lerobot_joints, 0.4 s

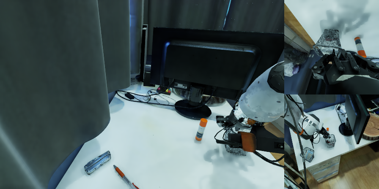R joints 33 29 -10 -123 -68 148 119, 566 156 101, 43 -43 -80, 56 82 -13, 36. Camera 298 627 448, 83 -31 -47, -33 -94 4
{"j1.pos": 33.3, "j2.pos": 29.5, "j3.pos": -10.4, "j4.pos": -123.3, "j5.pos": -68.1, "j6.pos": 148.3, "j7.pos": 119.2, "grip.pos": 41}

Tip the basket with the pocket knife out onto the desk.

{"j1.pos": 33.3, "j2.pos": 30.0, "j3.pos": -10.4, "j4.pos": -122.5, "j5.pos": -68.3, "j6.pos": 148.5, "j7.pos": 119.7, "grip.pos": 38}
